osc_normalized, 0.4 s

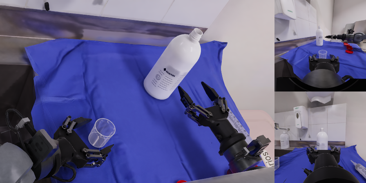R 482 -457 112, 98 18 0, 18 -98 0, 89. L 404 -193 37, 41 -88 -26, -91 -42 0, 78. Camera 4 213 702, 51 -55 -66, -34 -84 43

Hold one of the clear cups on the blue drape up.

[0.000, 0.000, 0.000, 0.000, 0.000, 0.000, -1.00, 0.013, -0.025, -0.006, 0.002, 0.005, 0.003, -0.55]
